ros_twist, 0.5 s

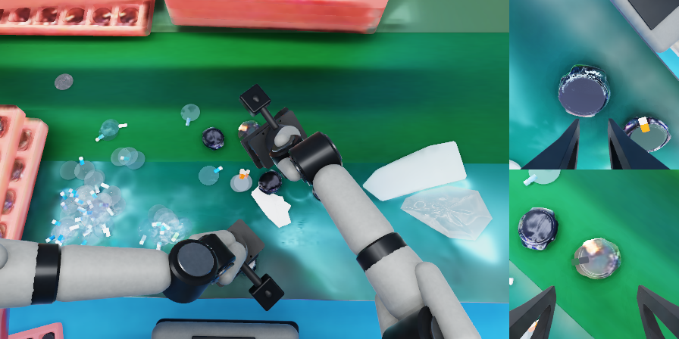R 584 -114 57, 46 39 -80, 65 -76 0, 67. L 338 -67 44, 2 0 -100, -69 72 -1, 23. Camera 257 -121 794, 32 2 -95, 1 -100 -2

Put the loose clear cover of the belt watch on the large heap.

right_twist: {linear: {x: 0.012, y: 0.006, z: -0.014}, angular: {x: 0.00, y: 0.00, z: 0.00}}
right_gripper: {position: 0.069}
left_twist: {linear: {x: 0.001, y: -0.011, z: -0.006}, angular: {x: 0.00, y: 0.00, z: 0.00}}
left_gripper: {position: 0.024}
